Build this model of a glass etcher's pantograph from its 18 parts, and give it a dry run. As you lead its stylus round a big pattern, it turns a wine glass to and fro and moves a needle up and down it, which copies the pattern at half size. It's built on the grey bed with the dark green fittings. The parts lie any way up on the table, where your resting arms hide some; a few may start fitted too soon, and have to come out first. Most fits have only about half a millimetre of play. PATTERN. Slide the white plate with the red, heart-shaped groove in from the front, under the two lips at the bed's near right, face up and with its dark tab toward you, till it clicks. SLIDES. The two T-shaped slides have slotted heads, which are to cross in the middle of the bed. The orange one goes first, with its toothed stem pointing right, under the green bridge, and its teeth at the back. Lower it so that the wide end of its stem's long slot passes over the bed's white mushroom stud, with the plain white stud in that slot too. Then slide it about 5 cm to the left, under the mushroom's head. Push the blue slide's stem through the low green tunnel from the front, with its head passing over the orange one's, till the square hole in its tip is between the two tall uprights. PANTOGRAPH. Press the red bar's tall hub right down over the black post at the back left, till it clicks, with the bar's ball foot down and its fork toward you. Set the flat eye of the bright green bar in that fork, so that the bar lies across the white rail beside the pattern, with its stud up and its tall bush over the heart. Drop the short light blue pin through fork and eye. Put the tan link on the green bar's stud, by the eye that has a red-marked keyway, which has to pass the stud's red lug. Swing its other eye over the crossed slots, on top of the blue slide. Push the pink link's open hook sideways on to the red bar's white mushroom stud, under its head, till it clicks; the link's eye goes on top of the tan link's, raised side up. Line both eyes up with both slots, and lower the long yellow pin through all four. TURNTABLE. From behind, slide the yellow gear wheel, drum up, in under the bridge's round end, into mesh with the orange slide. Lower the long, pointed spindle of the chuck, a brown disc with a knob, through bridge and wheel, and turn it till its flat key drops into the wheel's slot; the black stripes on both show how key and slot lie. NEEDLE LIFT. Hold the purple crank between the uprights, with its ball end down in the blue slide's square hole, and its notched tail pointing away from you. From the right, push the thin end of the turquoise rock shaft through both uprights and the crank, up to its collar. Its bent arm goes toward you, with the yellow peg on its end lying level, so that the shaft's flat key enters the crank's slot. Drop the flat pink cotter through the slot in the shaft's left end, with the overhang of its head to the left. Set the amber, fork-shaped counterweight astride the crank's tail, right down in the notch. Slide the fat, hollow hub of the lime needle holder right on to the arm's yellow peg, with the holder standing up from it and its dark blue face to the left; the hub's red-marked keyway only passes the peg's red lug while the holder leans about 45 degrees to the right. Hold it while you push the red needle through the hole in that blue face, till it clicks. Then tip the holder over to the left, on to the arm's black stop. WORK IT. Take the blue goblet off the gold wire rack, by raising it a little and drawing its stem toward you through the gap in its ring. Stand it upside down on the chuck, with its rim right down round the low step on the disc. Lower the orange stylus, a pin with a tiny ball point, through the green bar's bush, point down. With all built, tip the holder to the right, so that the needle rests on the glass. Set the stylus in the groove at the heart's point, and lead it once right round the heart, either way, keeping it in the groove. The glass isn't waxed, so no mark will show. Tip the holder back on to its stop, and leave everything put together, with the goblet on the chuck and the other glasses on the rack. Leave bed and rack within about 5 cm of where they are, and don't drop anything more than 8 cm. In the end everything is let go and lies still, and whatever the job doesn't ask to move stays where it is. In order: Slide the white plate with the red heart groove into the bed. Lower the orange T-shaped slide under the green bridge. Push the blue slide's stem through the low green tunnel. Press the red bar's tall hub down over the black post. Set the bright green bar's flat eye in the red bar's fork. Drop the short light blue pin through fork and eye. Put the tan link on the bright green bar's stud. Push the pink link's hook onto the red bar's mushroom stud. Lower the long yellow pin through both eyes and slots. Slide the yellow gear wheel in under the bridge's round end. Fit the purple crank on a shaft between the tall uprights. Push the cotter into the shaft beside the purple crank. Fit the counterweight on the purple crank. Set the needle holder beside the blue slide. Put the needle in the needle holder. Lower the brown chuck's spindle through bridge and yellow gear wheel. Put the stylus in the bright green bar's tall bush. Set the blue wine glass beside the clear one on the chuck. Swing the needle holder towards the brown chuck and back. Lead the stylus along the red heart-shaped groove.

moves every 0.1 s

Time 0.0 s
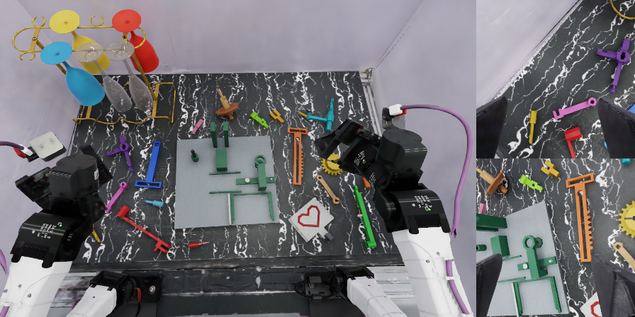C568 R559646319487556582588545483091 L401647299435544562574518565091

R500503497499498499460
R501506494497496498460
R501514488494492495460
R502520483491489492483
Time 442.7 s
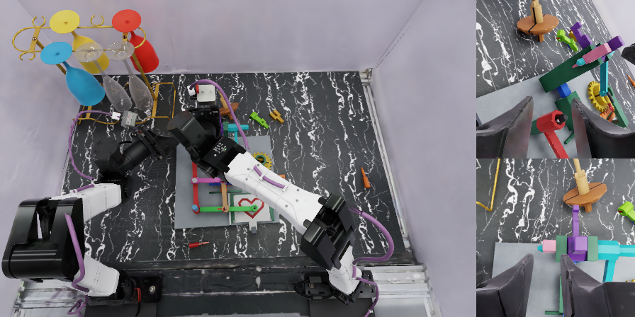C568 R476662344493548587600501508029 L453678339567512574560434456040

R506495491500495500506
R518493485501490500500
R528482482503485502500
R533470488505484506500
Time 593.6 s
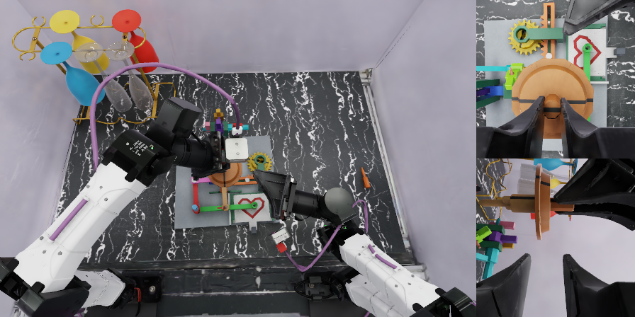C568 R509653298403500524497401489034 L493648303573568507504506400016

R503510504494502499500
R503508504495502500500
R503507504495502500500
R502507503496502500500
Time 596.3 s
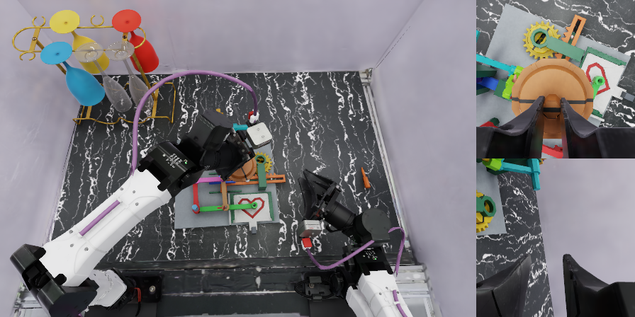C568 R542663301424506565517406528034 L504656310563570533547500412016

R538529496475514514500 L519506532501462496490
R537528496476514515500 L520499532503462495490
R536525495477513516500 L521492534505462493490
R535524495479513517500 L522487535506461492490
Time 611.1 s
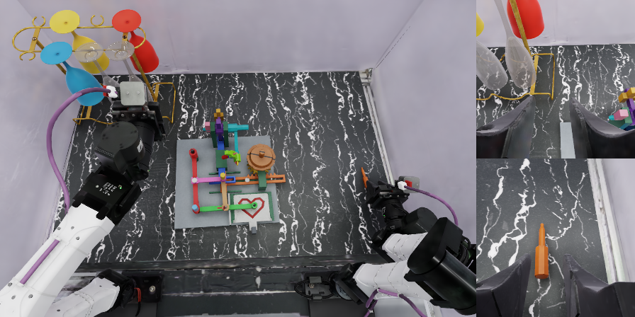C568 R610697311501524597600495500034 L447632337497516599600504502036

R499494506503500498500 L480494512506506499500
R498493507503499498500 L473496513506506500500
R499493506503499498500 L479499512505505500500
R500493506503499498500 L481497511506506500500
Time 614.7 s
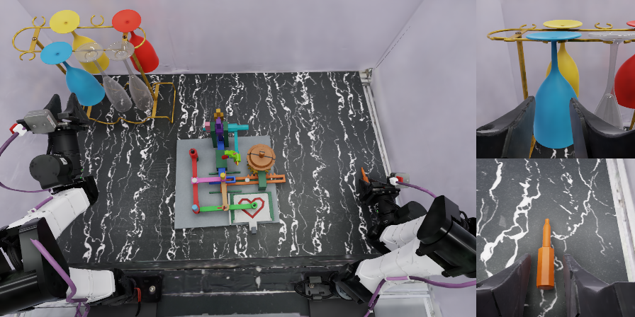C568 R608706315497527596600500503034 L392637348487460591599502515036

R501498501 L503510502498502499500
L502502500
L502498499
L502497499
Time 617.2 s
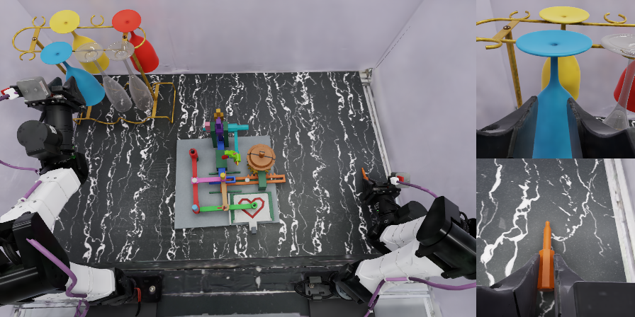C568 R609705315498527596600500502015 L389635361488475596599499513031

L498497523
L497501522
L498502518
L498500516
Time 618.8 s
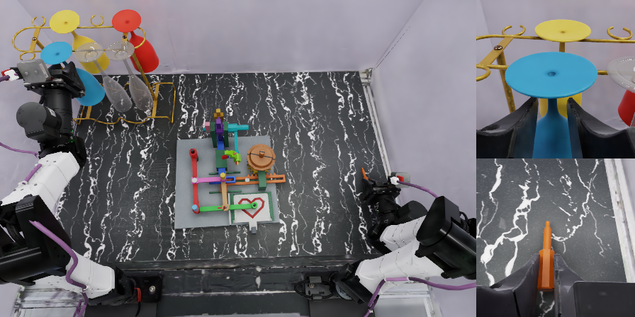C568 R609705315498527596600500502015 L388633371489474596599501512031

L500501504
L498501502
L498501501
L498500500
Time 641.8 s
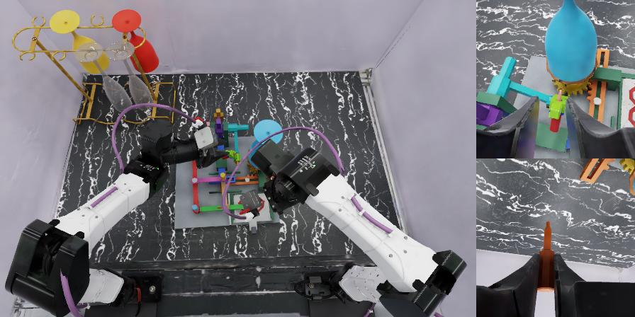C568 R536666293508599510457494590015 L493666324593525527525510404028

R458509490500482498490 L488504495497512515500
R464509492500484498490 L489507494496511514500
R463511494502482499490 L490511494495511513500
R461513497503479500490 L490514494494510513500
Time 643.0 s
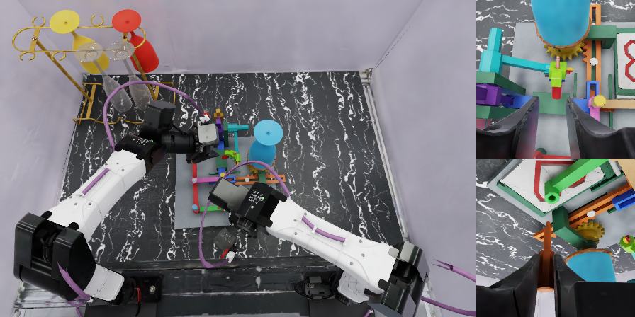C568 R513678286502599514418494557015 L486670324588546513510508401028

R494514502501488498490 L501493498500503500500
R496514501501491497490 L502494498
R497514501500493496490 L502496498
R499517500499495495490 L501500498
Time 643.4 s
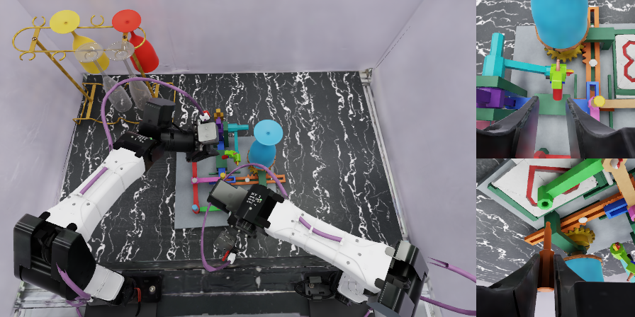C568 R511680287501599514415493552015 L487668324588546511508509401028

R501517500499496494490 L501502498
R501516500499497495490
R502515499499497495490
R502513499499497495490
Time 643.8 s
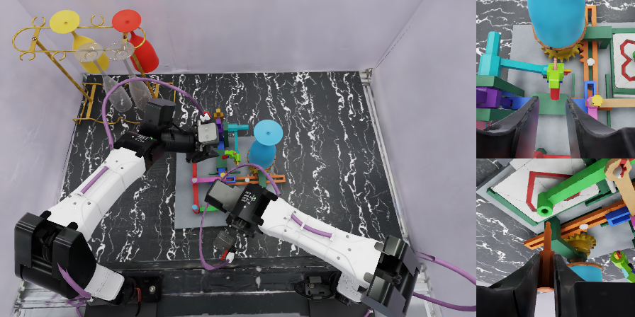C568 R511682287503599513415496552015 L487669323588546510508508401028

R502511499499497496490
R503508499499497496490
R502506499500497497490
R502506499500497497490
R502506499500497497490
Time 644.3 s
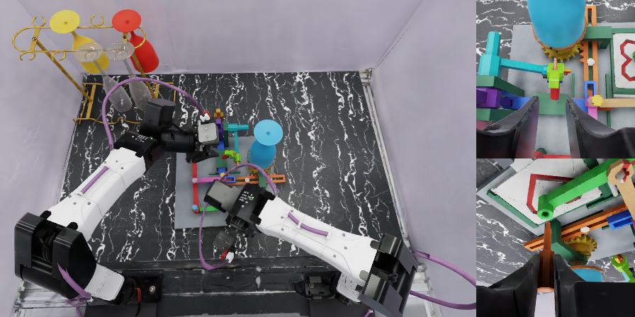C568 R511683287504599512414497552015 L487669323588546510508508401028

R502506499500497497490
R503505499500498498490
R503503499
R502501500
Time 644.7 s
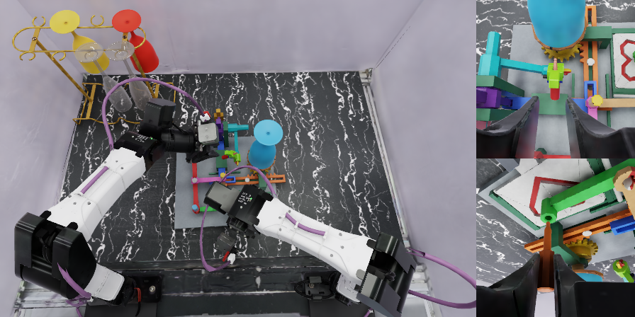C568 R512685287506599512413500550015 L487669323588546510508508401028

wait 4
R499500501
R498502502500499501490
R498504503
R499506504
R499507503
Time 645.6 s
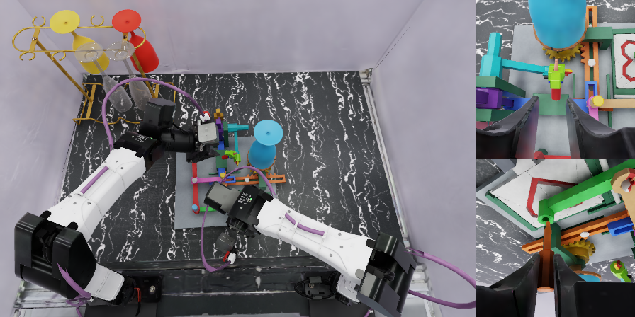C568 R511686287505599513412499548015 L487668324588546511508509401028

R500508502
R499509501
R500510501
R499510502
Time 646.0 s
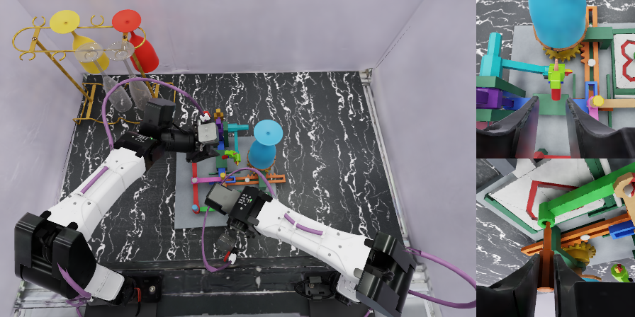C568 R511687287506599513412499548015 L487668324588546511508509401028

R499511502
R497511502
R498511501
R498510501
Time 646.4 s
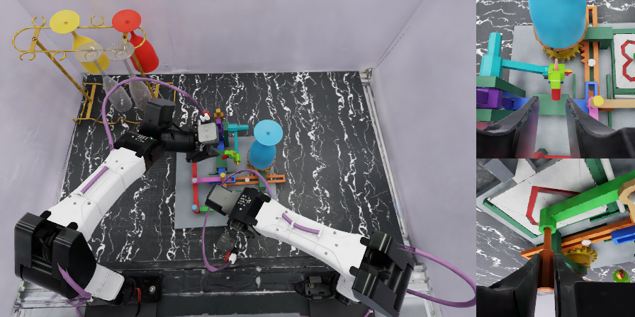C568 R512690287506599513412499548015 L487668324588546511508509401028

R498511502
R498511501
R498511501
R499510500499501500490
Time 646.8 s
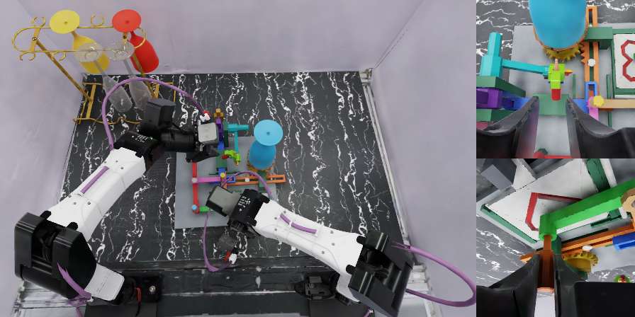C568 R512692287506599514412499548015 L487668324588546511508509401028

R500508500
R500507500
R501505500
R500504500
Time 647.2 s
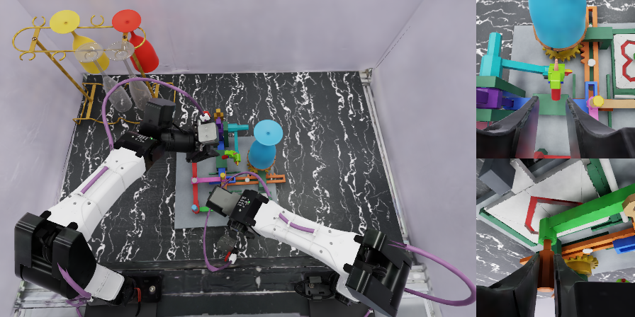C568 R512693287506599513412499548015 L487668324588546511508508401028

R500503500
R500503500
R500503500
R500502500
hold
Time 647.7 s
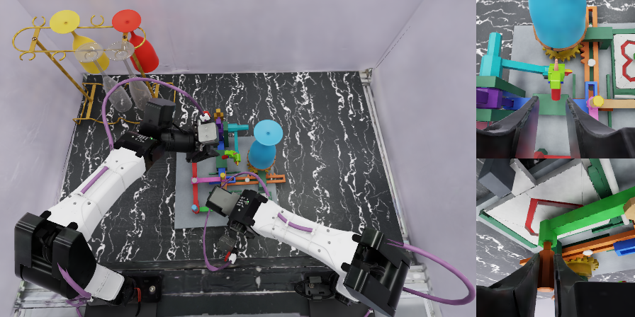C568 R512694287507599513412500548015 L487668324588546511508508401028

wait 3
L501502500
L503505500
L507508501499501500500
L509513501
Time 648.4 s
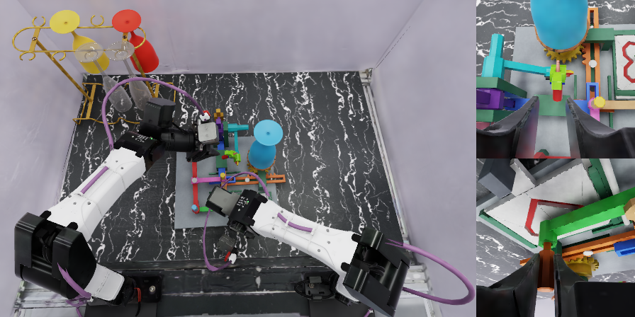C568 R512694287507599513412500548015 L487668324588545511508509401028

L512518501498502501500
L514520500498503501500
L511517499498502502500
L509514500
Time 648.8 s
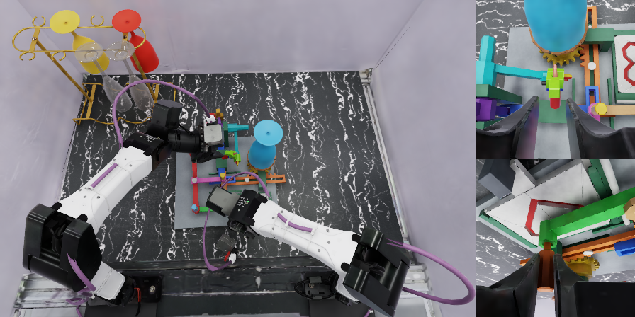C568 R512694287507599513412500548015 L490672324588546508506507400028

L508511501500501501500
L509511502
L508513502499501502500
L508514501
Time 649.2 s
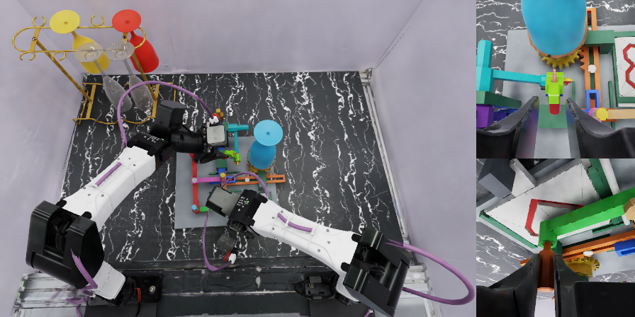C568 R512694287507599513413500548015 L492674324589546507505507400028

L508514501
L507510502
L505507502
L504506502
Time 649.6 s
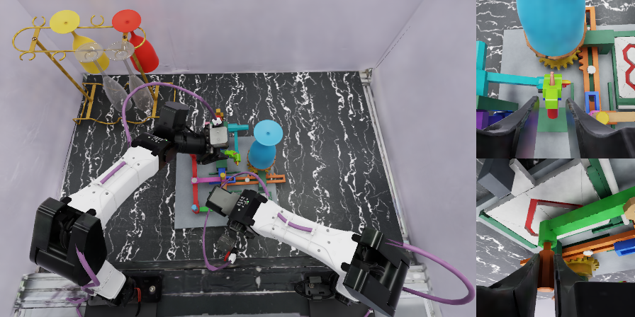C568 R512694287507599513413499548015 L493675324588546507504506400028

L503505502
L503506502
L503506502
L502505501
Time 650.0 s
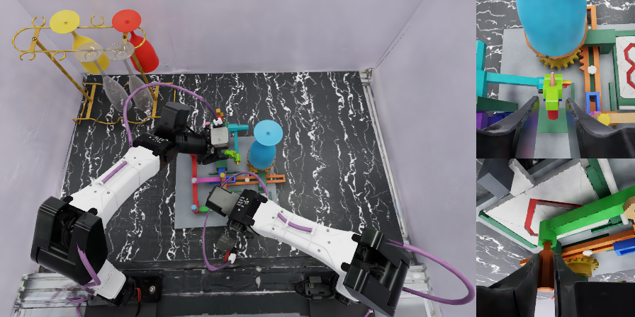C568 R511694287506599513413499548015 L493676324588547507504506400028

L501503501
hold
L500498501
hold
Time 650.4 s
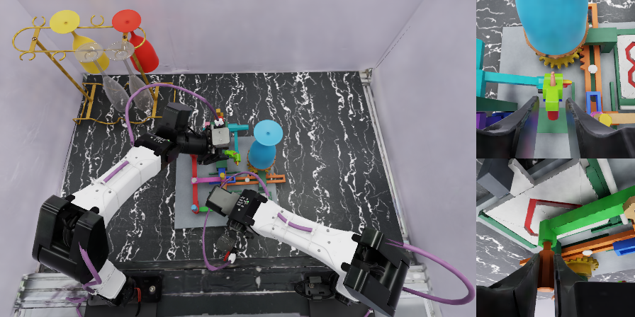C568 R511694287506599513413499548015 L493677325588547507505506400028

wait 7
L500500500500501500495
L500500500500501500495
L501500499499500501495
L501503498498499502495
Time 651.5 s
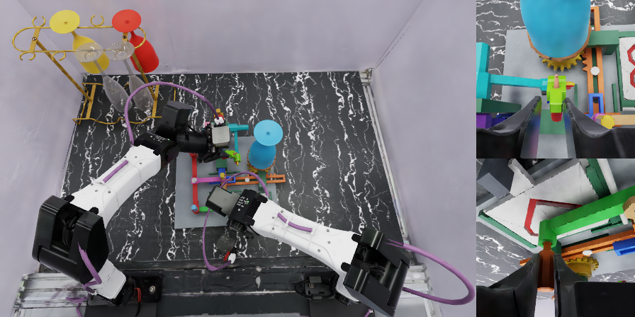C568 R511694287506599513413499548015 L494676325588547508505508400023

L505502497497499503495
L508501497497499503495
L510500498498499503495
L510501498497499504495
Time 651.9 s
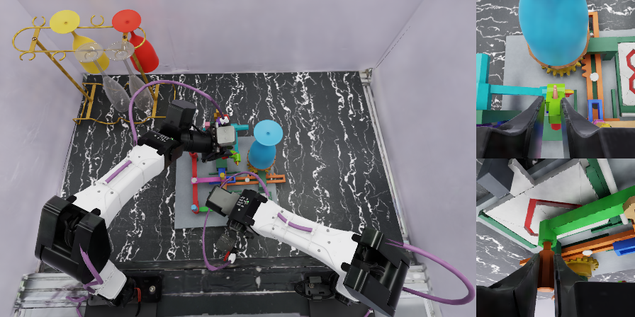C568 R511694287506599513413499548015 L497674325587548507504508400016

L509503499497498504495
L509503500497498504495
L505505499497498503495
L505505499497498503495
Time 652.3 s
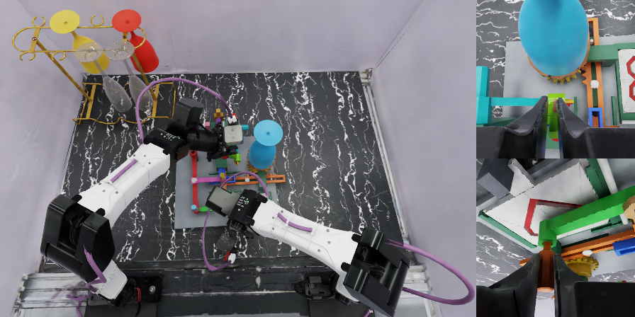C568 R511694287506599513413499548015 L500674325587550507503508400009

L505505499497499503495
L506504499498499503495
L507503499
L506504498
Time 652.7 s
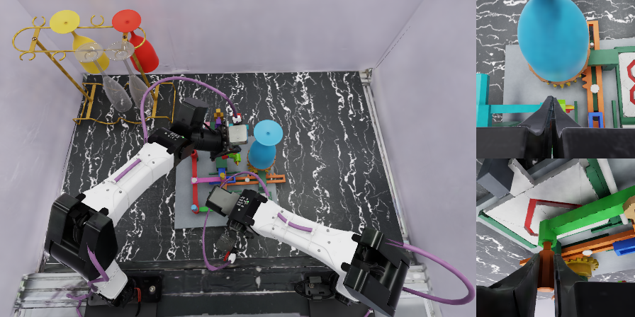C568 R511694287506599513413499548015 L503673325586550507503509400000

L504504498
L501505499
L499505499
L498504500
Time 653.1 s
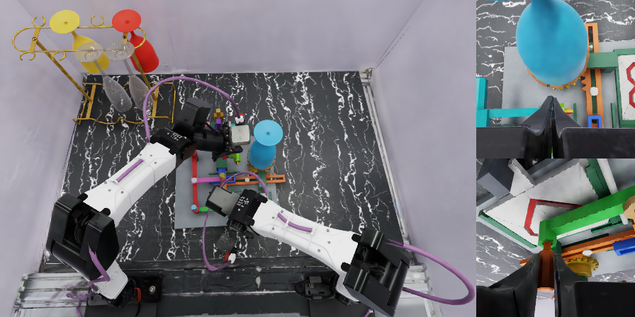C568 R511694287506599513413499548015 L504674325586551507503508400000

L498504500
L498504500
L499504500
L499503500
hold
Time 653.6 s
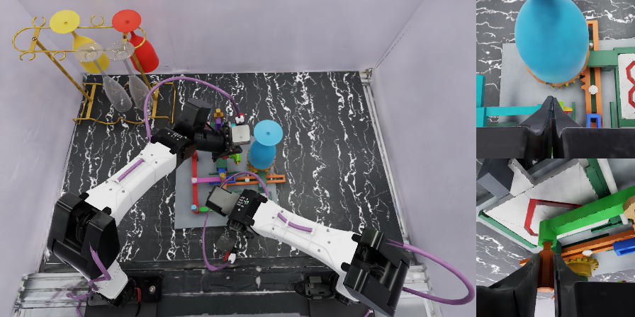C568 R511694287506599513413499548015 L503675325585552507504506400000

hold
hold
hold
L500499500500501499528
L500499500500501499528
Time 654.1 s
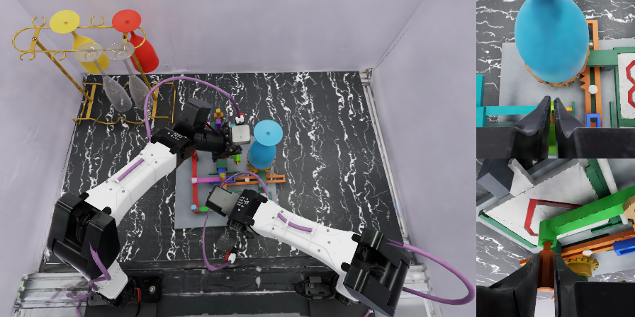C568 R511694287506599513413499548015 L503675325585552507504506400016

L497500499500501499522
L493501499
L487502499500501498500
L484503497500502497500
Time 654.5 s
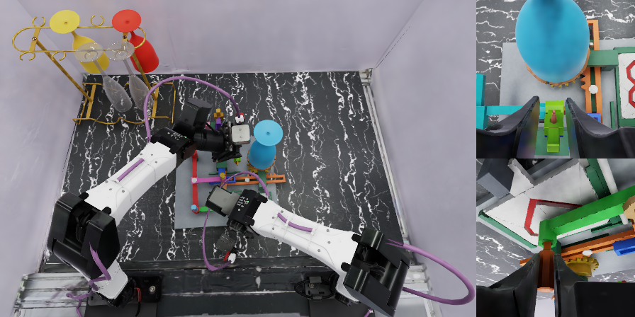C568 R511694287506599513413499548015 L503675325585552507505506400027

L484503496500502497500
L484504494500503496500
L487501492501503496500
L489499492502504495500
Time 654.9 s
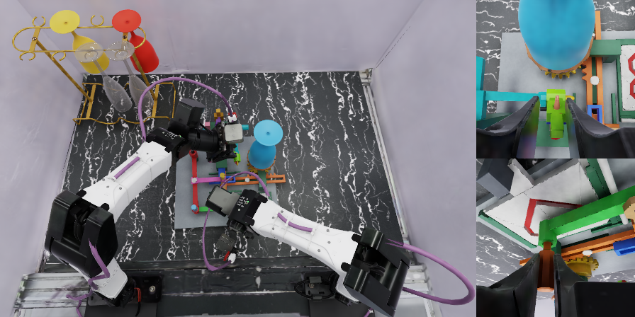C568 R511694287506599513413499548015 L499677326586551507505504400027

L488498493503503496500
L486499493503503496500
L484501493502502497500
L485500494502502497500
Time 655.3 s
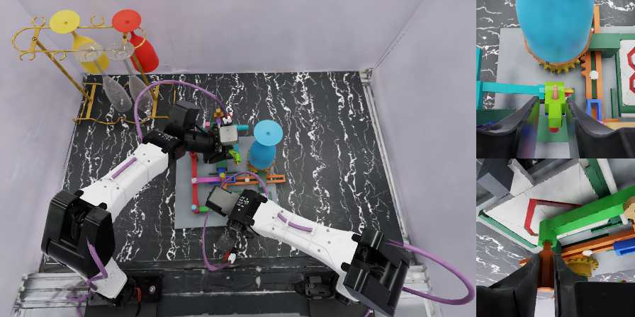C568 R511694287506599513413499548015 L496679325586550506506503400027

L491495494503503497500
L495492493504503496500
L496492493504503496500
L496492493503503497500
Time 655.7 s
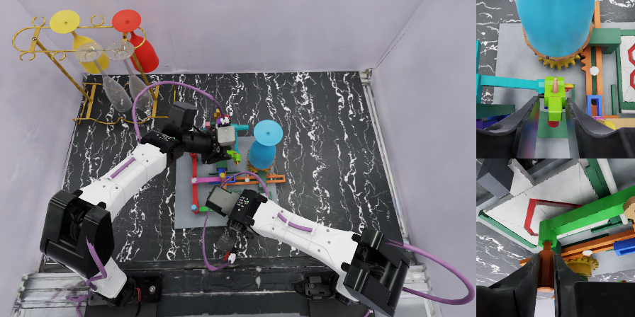C568 R511694287506599513413499548015 L495679325586550506505503400027

L497491494504503496500
L497491496503503497500
L498494497502502498500
L500498499
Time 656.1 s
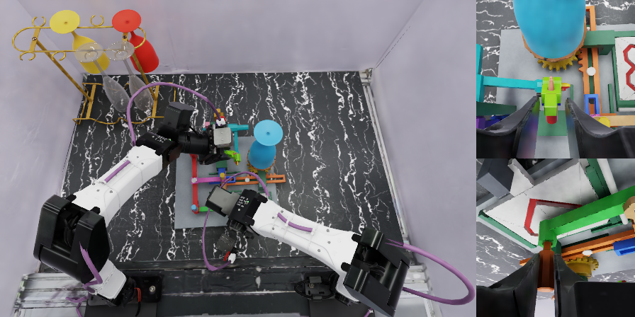C568 R511694287506599513413499548015 L494676324588548506503506400027

L500502499
L500503499
L500503499
L500503500
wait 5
L500502500500500500494
L500501500500500500494
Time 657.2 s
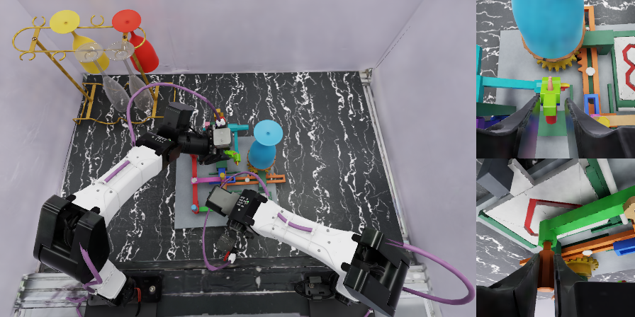C568 R511694287506599513413499548015 L494677324588547505503506400024

L500501500500500500488
L500501500500500500488
L500501500500500500489
L500502500500500500492
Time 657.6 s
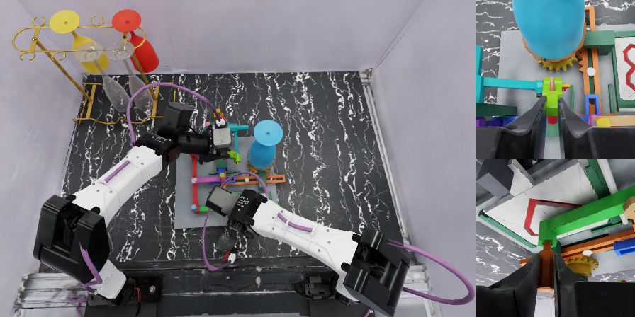C568 R511694287506599513413499548015 L495676324588547506503507400012

L500502499499500500493
L500502499499500500495
L501501500499499501495
L502501500498499502507
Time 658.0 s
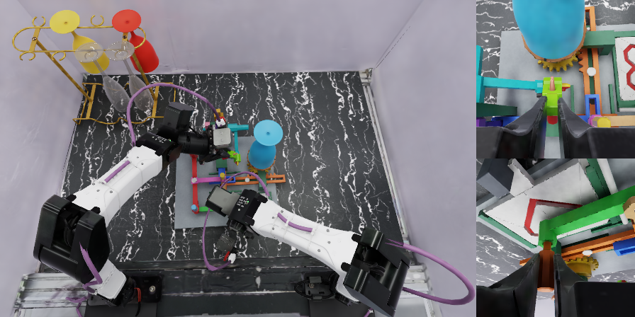C568 R511694287506599513413499548015 L495676324588547506503507400012

L504499501
L506498503499498502500
L509496504499498503500
L512496504499498503500
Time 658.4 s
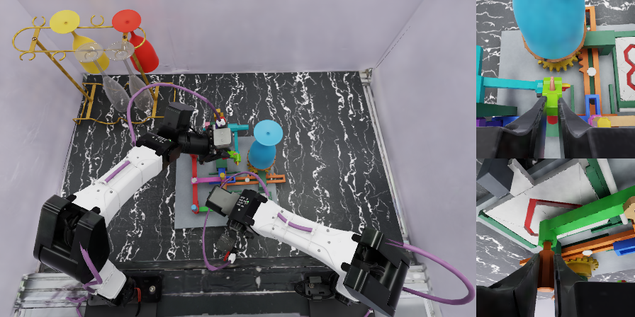C568 R511694287506599513413499548015 L495676324588548506503507400012

L515495504499498504500
L517495504499499503500
L519495504
L520495503500500502500
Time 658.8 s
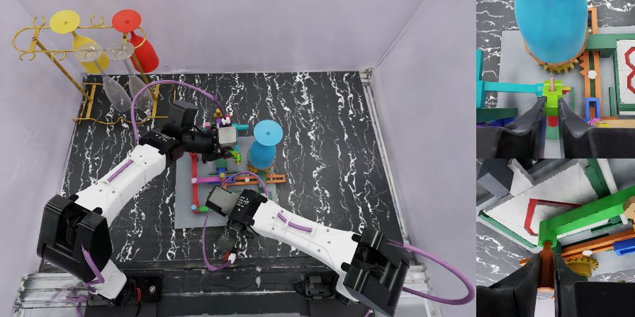C568 R511694287506599513413499548015 L497676324586550507504506400012

L518496503
L518497503
L518497503
L518497503
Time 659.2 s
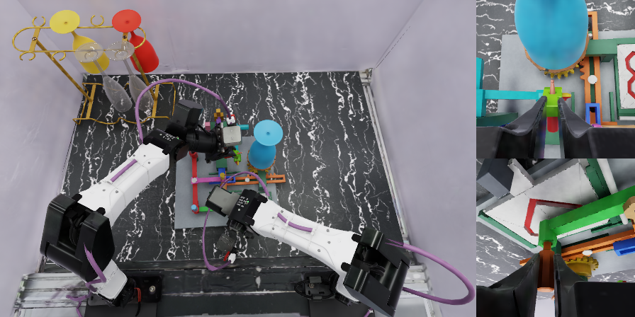C568 R511694287506599513413499548015 L499675325586551507504506400012

L518497503500501501500
L517497503
L515498502
L513498502
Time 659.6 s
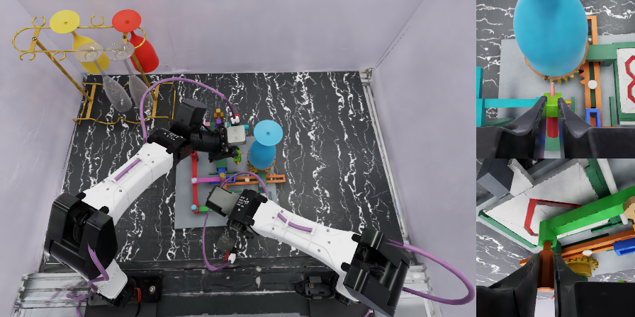C568 R511694287506599513413499548015 L501675325586551506503506400012

L511498503
L511498503
L511498502
L511498502
L509498502
